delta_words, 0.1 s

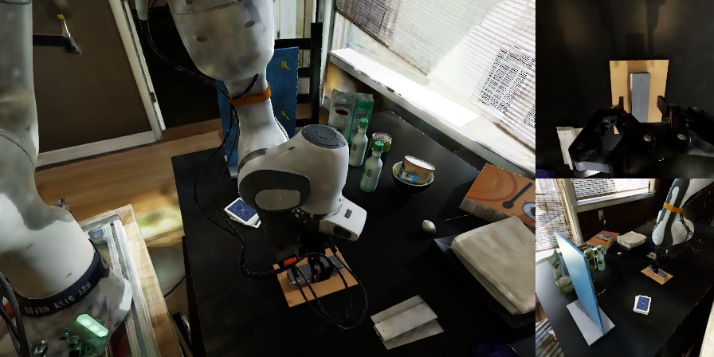R 79 581 372, 0 100 -1, -31 1 95, 62. Camera 626, -2 65 76, 100 2 0

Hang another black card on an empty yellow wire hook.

R left 2 down 1 tipaway 0 close 1
